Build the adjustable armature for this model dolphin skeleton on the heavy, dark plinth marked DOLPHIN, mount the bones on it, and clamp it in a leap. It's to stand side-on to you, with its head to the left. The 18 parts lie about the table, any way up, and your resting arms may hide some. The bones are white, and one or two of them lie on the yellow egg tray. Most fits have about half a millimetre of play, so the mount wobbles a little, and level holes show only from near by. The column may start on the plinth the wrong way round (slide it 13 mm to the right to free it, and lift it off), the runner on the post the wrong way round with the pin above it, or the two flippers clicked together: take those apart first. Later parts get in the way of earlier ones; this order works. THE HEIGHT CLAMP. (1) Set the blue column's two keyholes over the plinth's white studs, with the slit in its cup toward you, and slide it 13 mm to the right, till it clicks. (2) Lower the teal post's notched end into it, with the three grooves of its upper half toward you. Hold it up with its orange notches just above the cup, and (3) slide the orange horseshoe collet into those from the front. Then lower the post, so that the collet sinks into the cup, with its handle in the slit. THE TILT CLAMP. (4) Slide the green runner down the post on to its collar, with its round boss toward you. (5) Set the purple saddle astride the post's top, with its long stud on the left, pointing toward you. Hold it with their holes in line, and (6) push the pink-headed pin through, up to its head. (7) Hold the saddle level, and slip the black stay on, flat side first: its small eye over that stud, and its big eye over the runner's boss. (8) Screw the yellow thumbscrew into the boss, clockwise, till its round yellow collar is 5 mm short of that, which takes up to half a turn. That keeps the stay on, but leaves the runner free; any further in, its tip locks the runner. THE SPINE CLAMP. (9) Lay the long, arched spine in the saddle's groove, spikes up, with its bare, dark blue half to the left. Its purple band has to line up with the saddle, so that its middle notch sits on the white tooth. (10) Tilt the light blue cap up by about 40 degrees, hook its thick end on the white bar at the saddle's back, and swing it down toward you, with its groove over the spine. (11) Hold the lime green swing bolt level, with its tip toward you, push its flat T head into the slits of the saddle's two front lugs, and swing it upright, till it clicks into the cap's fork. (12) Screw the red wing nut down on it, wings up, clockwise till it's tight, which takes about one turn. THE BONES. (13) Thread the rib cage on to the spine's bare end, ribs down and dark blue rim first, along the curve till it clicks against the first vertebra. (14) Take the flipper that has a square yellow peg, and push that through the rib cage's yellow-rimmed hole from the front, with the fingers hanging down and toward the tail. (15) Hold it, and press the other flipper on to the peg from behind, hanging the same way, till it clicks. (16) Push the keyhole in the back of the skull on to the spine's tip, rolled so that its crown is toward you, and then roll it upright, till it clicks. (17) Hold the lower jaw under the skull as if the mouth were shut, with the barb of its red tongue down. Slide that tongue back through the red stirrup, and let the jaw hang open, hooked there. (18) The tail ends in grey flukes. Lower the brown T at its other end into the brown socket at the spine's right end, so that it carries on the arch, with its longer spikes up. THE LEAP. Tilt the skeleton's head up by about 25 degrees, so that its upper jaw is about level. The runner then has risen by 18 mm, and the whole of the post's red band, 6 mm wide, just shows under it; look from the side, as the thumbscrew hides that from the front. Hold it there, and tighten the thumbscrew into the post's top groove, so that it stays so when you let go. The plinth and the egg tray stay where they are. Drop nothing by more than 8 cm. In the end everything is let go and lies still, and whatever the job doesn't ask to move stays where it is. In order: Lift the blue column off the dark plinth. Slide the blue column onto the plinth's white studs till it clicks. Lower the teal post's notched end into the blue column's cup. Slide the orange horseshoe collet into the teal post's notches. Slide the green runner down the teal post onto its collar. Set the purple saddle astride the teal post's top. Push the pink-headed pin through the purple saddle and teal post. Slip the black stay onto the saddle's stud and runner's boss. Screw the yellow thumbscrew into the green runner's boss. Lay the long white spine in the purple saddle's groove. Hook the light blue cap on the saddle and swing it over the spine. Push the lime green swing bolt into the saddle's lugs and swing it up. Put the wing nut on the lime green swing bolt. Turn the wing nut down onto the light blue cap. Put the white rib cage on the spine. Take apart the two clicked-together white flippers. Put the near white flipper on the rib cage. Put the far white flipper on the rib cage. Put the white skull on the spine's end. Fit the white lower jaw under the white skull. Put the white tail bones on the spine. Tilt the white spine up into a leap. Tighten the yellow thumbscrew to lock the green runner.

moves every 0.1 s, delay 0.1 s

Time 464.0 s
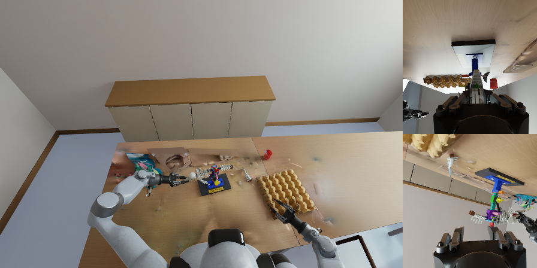C549 R593767357435511575428523434047e623739211 L476788395590541514484500599024e394700317

L506497500501498502490
L504497500
L502497500e496502494
Le496503495
hold
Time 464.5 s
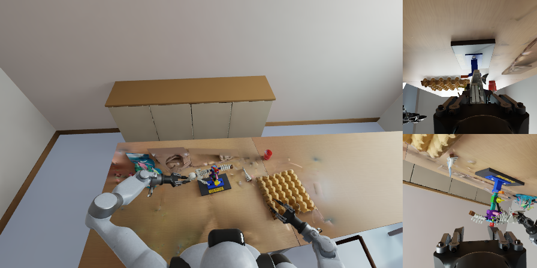C549 R593767357435511575428523434047e623739211 L478787395589544516483499598024e393698315

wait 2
L502500500
L504500500
L506499501
L507498501
L505498501
